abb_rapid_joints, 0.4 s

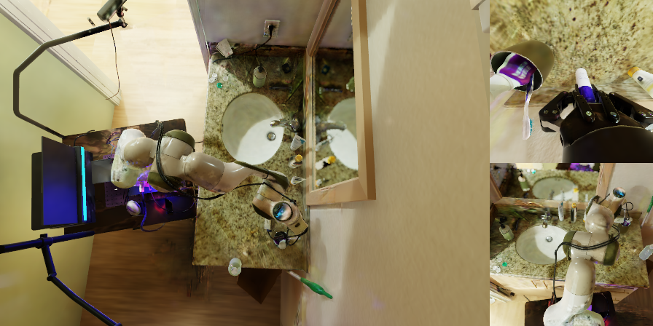R joints -17 36 -13 -92 17 144 -22, 682 -356 89, 29 -10 -95, 31 95 -1, 35. Camera 452 -299 1311, 3 19 -98, 99 -16 0
MoveAbsJ [-17.3,35.9,-12.6,-91.7,16.8,144.1,-21.5], vmax, fine, tool0;
g_MoveTo 34.9;

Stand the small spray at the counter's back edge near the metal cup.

MoveAbsJ [-17.5,36.5,-12.3,-91.8,17.1,144.8,-21.8], vmax, fine, tool0;
g_MoveTo 0.0;
